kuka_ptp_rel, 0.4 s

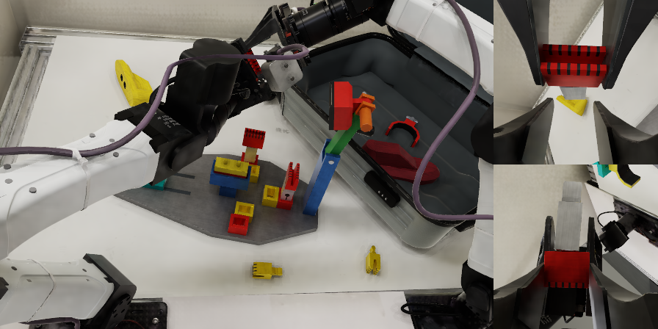R joints 35 116 117 -51 -47 73, 307 90 289, -6 85 -53, -37 -51 -78, 40. L joints -43 58 42 3 -21 43, 306 130 261, 91 -36 -21, -39 -57 -72, 39. Camera -252 190 710, 63 -15 -76, -8 -99 13

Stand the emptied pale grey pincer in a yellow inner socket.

R: PTP_REL {A1 -0.02, A2 0.16, A3 0.09, A4 0.23, A5 -0.08, A6 0.27}
R: GRIP(0.0)
L: PTP_REL {A1 0.36, A2 1.04, A3 0.29, A4 0.17, A5 -0.03, A6 -0.01}
L: GRIP(40.4)
